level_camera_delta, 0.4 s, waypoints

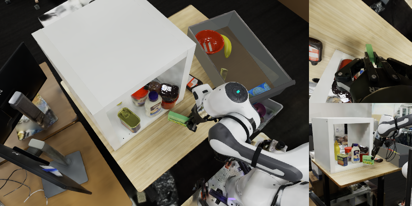R 138 922 370, -28 95 12, -34 2 -94, 19. Camera 1031, -1 90 44, 100 1 0

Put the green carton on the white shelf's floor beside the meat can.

R405495455498543501481
